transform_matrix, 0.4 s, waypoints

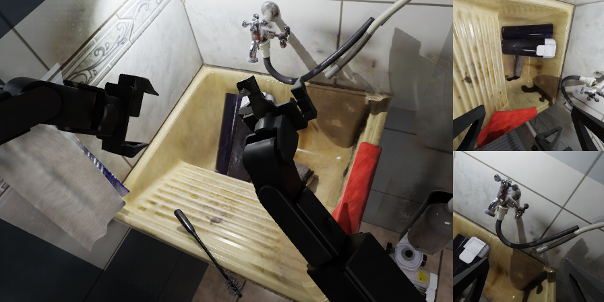R 624 -22 526, 96 24 -12, 27 -87 42, 84. L 471 201 545, 57 -2 -82, 82 2 57, 99. Camera 211 -217 986, 44 41 -80, 43 -88 -21
right matrix: 0.002 0.266 0.964 0.624 0.433 -0.869 0.238 -0.022 0.902 0.417 -0.117 0.526; gripper: 0.084
left matrix: -0.003 0.823 0.567 0.471 0.999 0.021 -0.024 0.201 -0.032 0.567 -0.823 0.545; gripper: 0.099

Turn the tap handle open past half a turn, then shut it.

right matrix: -0.012 0.233 0.972 0.714 0.076 -0.969 0.234 0.053 0.997 0.077 -0.006 0.552; gripper: 0.085
left matrix: -0.003 0.824 0.567 0.471 0.999 0.021 -0.024 0.198 -0.032 0.567 -0.823 0.545
